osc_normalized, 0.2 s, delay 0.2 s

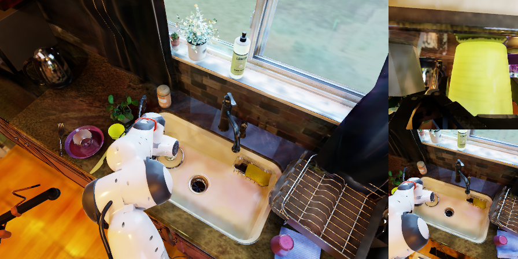R 423 627 50, -12 94 -33, -99 -13 -2, 77. Camera 78 -28 1074, 46 29 -84, 54 -84 0

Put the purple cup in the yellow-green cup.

[0.000, 0.000, 0.000, 0.000, 0.000, 0.000, -1.00]
